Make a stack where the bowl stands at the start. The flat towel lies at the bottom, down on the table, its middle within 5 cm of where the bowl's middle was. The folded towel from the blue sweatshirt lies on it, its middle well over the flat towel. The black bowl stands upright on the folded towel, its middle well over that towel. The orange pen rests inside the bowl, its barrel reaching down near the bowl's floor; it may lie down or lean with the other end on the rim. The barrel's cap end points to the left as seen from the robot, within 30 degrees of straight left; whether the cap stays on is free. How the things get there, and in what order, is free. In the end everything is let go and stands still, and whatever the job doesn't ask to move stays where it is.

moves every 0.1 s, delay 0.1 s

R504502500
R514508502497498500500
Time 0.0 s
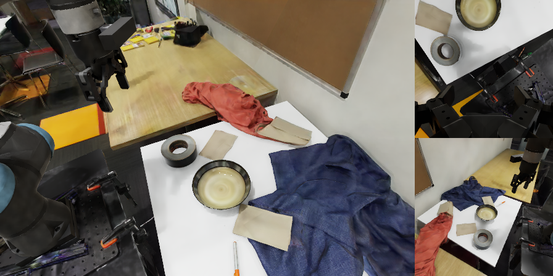C545 R438572357499600499485499401085

R529518504495496500500
R546532507491493501500
R563548512487490501500
R576565519484487501500
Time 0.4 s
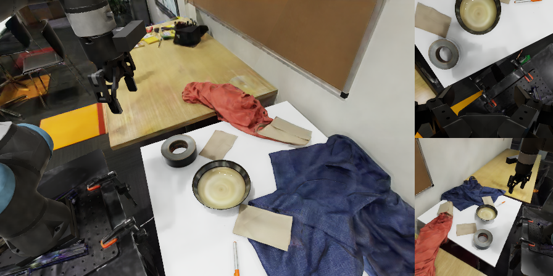C545 R444575358499600495488495401085

R584582526481484500500
R586599533480482500500
R565581528484486500500
R560592532483485499500
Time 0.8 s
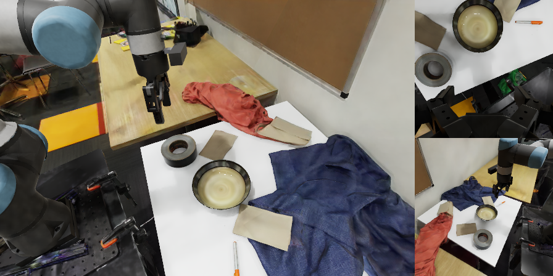C545 R463593364500598481500481402085

R554602535483485499500
R550615539481483498500
R537594532485486498500
R529598532485486498500
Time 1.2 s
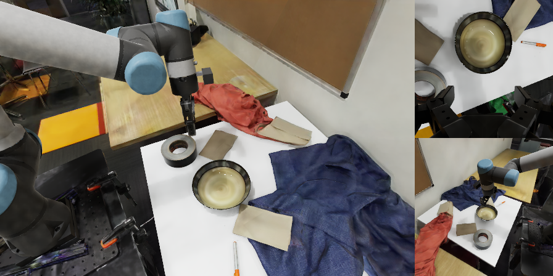C545 R477616372504595468511467406085

R521596530486487498500
R515595528486487498500
R510587525488489498500
R505568518490491498500
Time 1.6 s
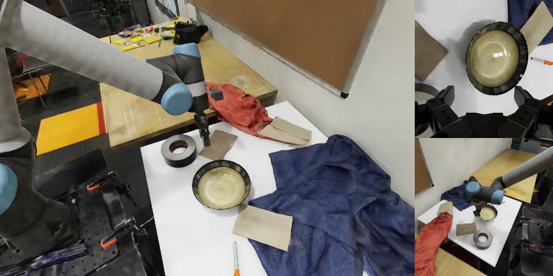C545 R483638379510590458521456412085

R502546512493494499500
R500528507496496499500
R499515503498498500500
R499508501
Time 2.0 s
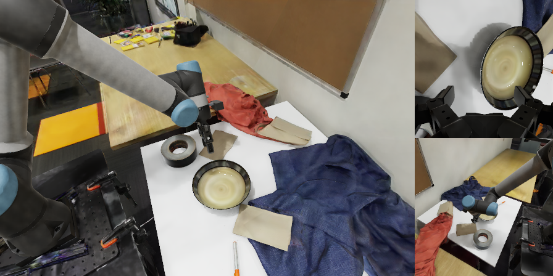C545 R484651383514587453525451417085

R499505500
R499503500
R499502500
hold
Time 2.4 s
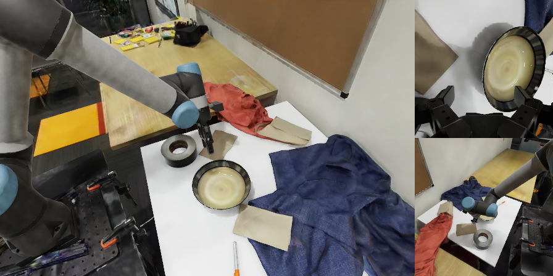C545 R484653383515587452525450417085

hold
hold
hold
R501505497500500500460
R502510494500500500460
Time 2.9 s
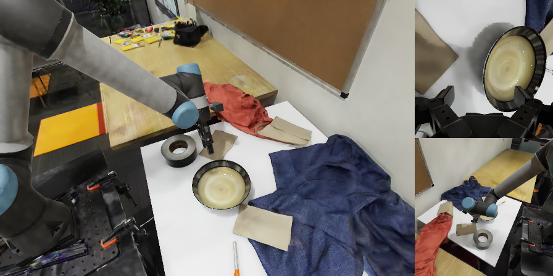C545 R484653383515587452526450417085

R503515492500500500460
R504519489
R504521488500500500464
R503518489500500500479
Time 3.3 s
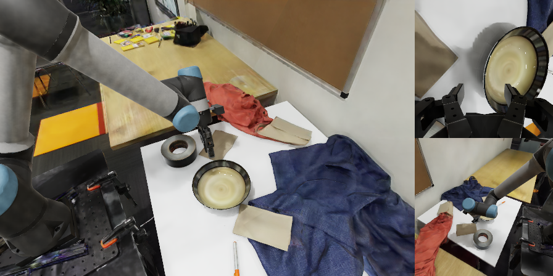C545 R485656382515587452526450417051

R503518489500500500492
R503519488500500500492
R503520487
R503521487
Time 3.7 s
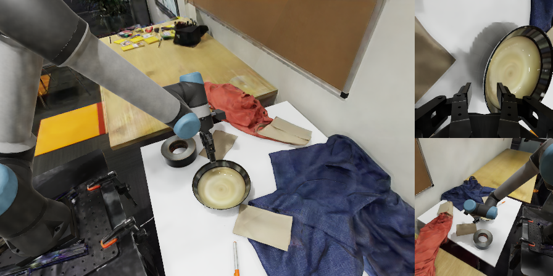C545 R486660380515587453526450417037

R503522486
R502518489
R502516490
R501513491
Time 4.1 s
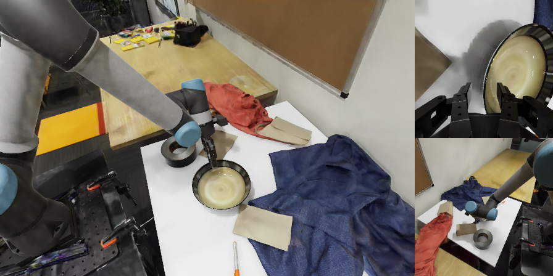C545 R487665377515587453526450417037

R501510493499501500463
R500508494499501500463
R500505495499501500463
R500504497
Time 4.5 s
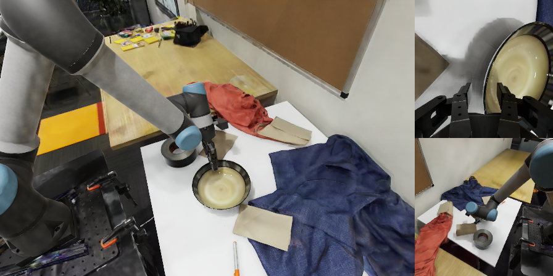C545 R487667376515587452526450417031

R500502497500500500475
R500501498500500500490
R500501498500500500495
R499501499500500501495
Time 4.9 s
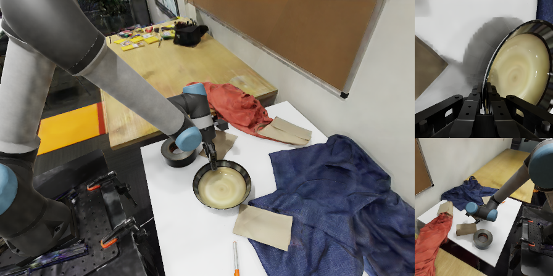C545 R487668375515586452526450418005

R499495499500500501495
R499489499
R499483499
R499478500
R499475500
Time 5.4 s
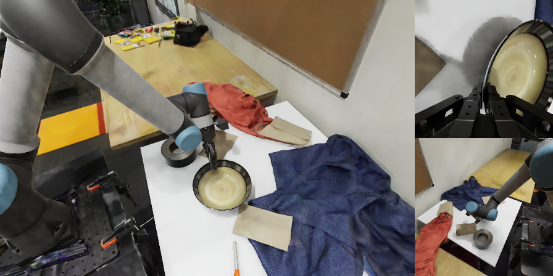C545 R487666375515586452526449418005

R500473501
R500472501
R500478501
R500482501
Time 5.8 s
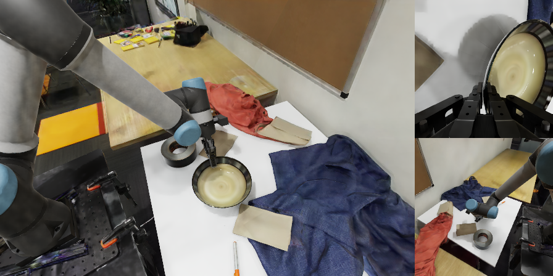C545 R487661375514586452526450418005

R500486501
R501489501
R501492501
R501493501
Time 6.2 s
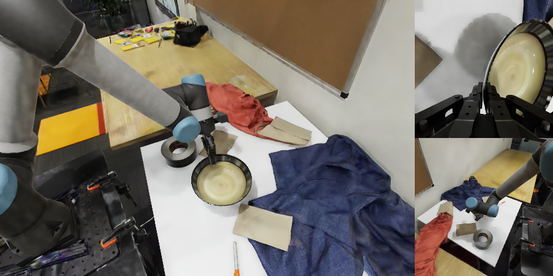C545 R487658375514586452526450418005

R501495501
R501495501
R501496501
R501497501
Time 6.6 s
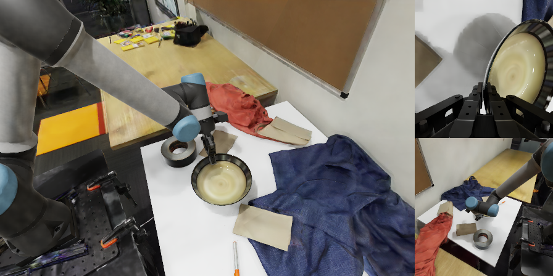C545 R487657375514586452526450418005

R500498500
hold
hold
hold
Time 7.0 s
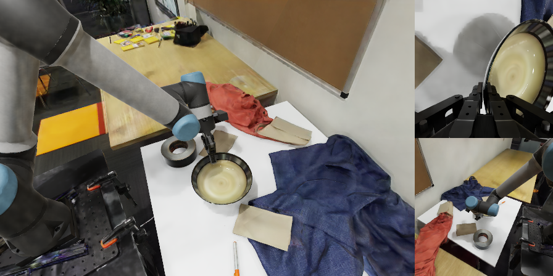C545 R487656375515586452526450417005

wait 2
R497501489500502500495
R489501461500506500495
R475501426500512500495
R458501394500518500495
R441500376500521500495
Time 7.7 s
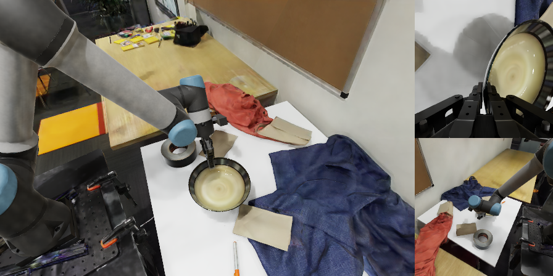C545 R485657367512586451522450416005

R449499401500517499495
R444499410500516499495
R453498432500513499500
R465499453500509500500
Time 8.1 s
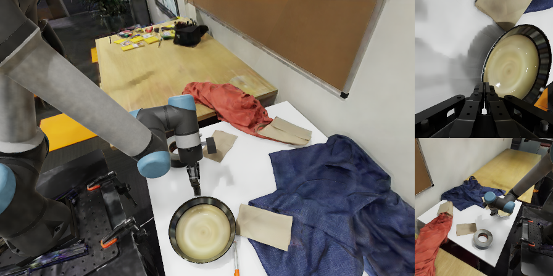C545 R473657341505587450509450414001

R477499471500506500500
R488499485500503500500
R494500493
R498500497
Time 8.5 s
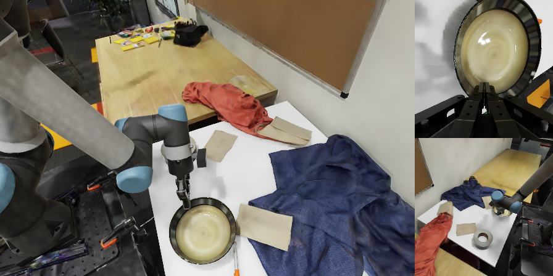C545 R466656332502587450504450414001

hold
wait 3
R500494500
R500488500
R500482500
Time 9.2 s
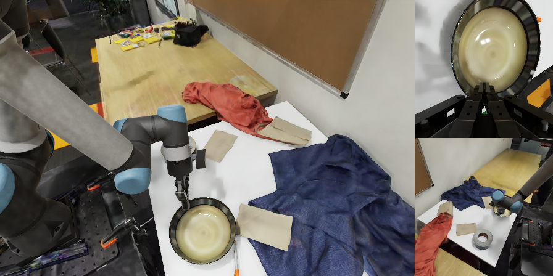C545 R466656331502587450503450413001

R500484500
R500482500500500500536
R501481500500500500536
R501482500500500500536
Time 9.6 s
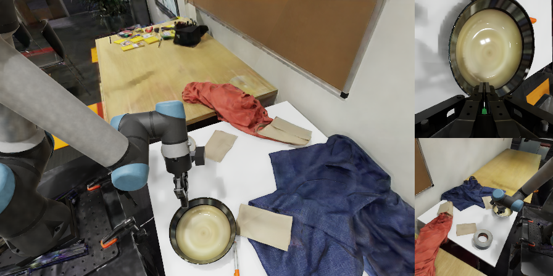C545 R465652331502587450504450414001

R501485500500500500536
R501488500500500500526
R501492501500500500510
R502495501
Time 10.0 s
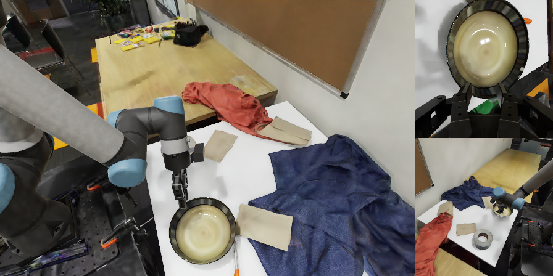C545 R465649331502587450504450414037

R502497501
R502498501
R502499501
R501499501
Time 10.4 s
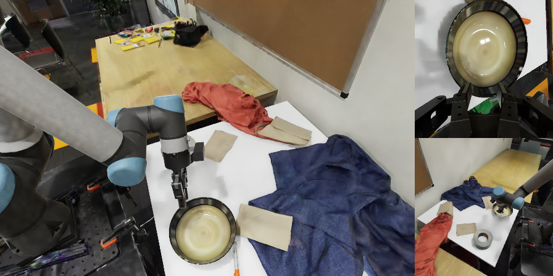C545 R465648331502587450504450414037

R501499500
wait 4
R504501504501498501500
R514505516504493503500
R528509535508486507500
R544516557512476510500
R557521581517467514500
R567525602520458516500
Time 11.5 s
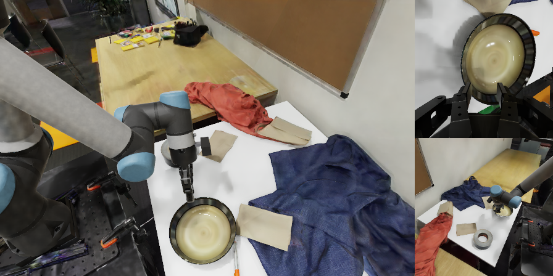C545 R472649338503589455514455412037

R553521585517466513500
R554522597519461513500
R552522607520458513500
R552522620522453512500
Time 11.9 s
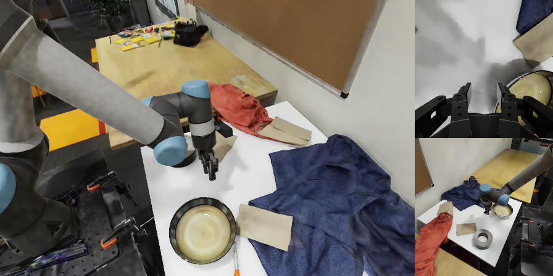C545 R486654360504595470546472416037

R539518597517462510500
R534517598517462508500
R528516593516464507500
R523514587515467506500
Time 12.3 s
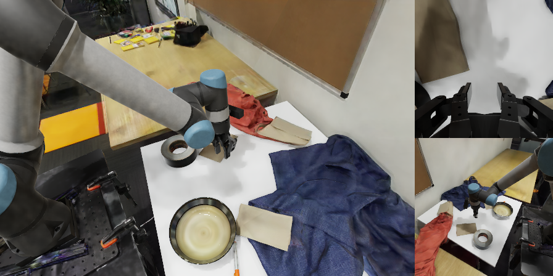C545 R497658386503599487574489433037

R517512571512473505500
R510509549508481503500
R504507529505489502500
R501506515503494502500
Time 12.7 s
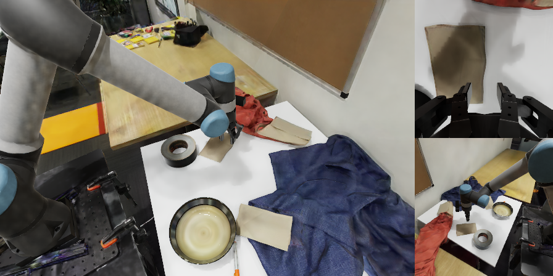C545 R502660403501600498587498451037

R499505507501497501500
R499505503
R498505502
R498504501
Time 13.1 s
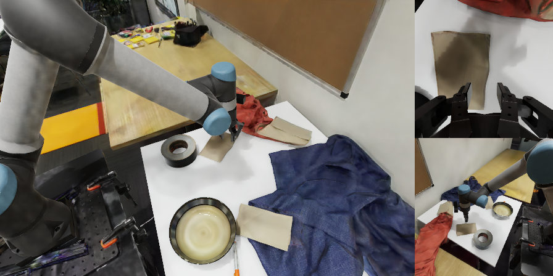C545 R502660406501600500589499455037

R499503500
hold
hold
hold
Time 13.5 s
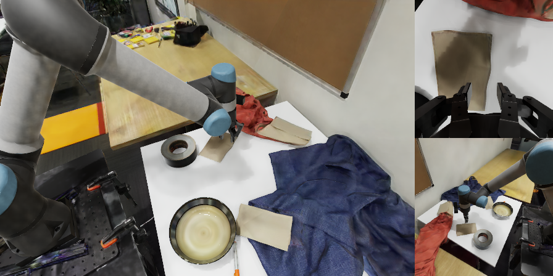C545 R502661406500600500589500455037

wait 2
R501505500
R502511500
R502517501
R503521501500501500500
R503523501
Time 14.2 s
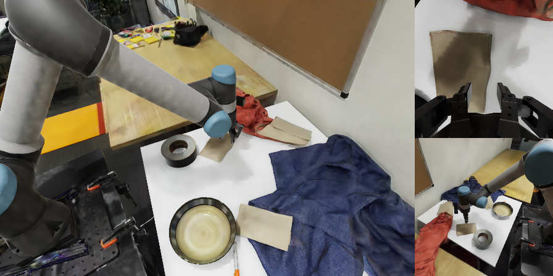C545 R502663406500600500589500455037

R503524501
R503525501500502500500
R503525501
R503520500
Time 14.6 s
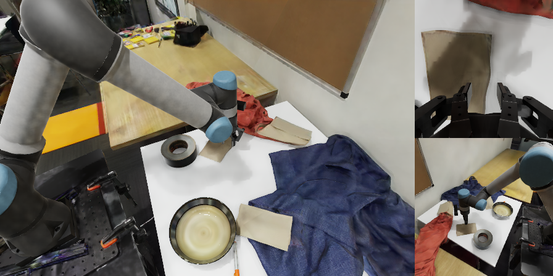C545 R503669406500600500589500454037

R502517500
R501514500
R501511500500501500463
R501508499500501500463
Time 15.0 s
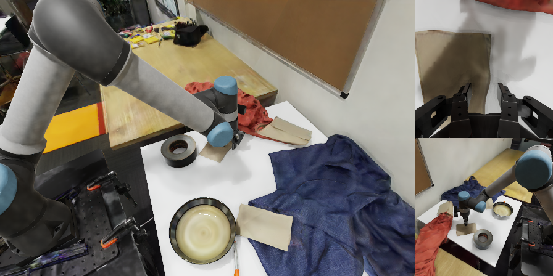C545 R503673407500600500589500454037

R500506499500501500463
R500503499
R500502499500500500475
R499501499500500501488
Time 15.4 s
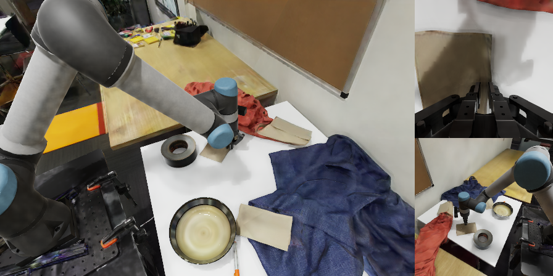C545 R504674407500600500588500453010

R499501499500500501491
R499501499500500501491
R499495499500500501491
R499489499
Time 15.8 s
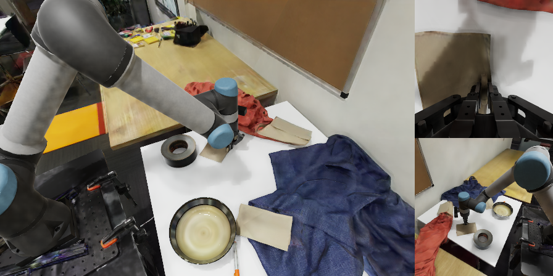C545 R504674407500600500588500453009

R499483499
R500478499
R501474500
R501473500
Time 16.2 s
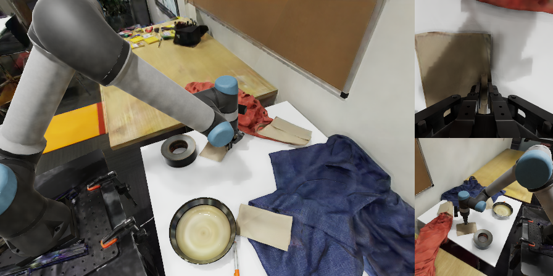C545 R503672407499600500588501453009

R501472500
R501476500
R501476500
R501475500
